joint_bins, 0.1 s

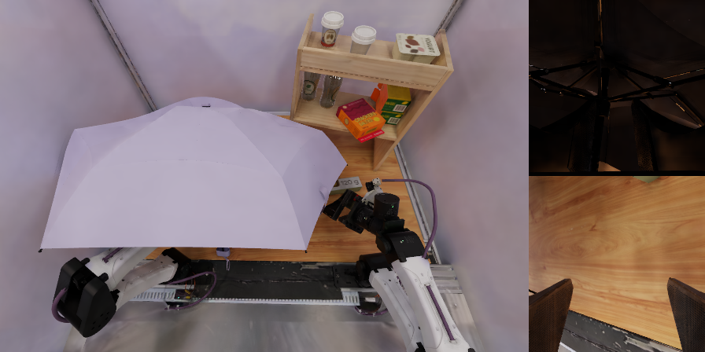R joints 8 28 26 -37 -20 39, 178 -205 124, 67 43 -61, -10 -76 -65, 90. L joints -30 56 32 53 -25 -11, 328 189 367, 90 -4 43, -22 -90 38, 33. Camera -114 13 855, 51 2 -86, 2 -100 -1

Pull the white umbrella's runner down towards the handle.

128 128 128 128 128 128 255 128 128 128 127 128 128 96
